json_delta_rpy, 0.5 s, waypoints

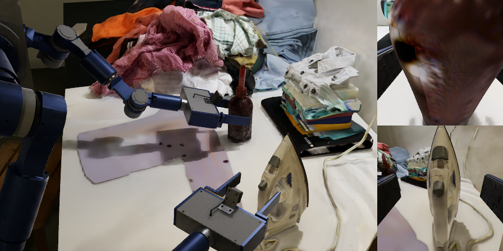R 447 -398 177, 90 43 0, 43 -90 -6, 86. L 681 28 82, 93 -27 -26, -29 -96 -1, 86. Camera -62 -1105 842, 39 77 -51, 89 -45 0

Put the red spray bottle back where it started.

{"right": {"position": {"x": 0.3, "y": 1.0, "z": 0.8}, "rotation": {"roll": 0.0, "pitch": -0.6, "yaw": 0.2}, "grip": 1.00}, "left": {"position": {"x": 0.9, "y": -2.7, "z": 0.0}, "rotation": {"roll": -0.1, "pitch": 0.2, "yaw": -0.5}, "grip": 0.68}}
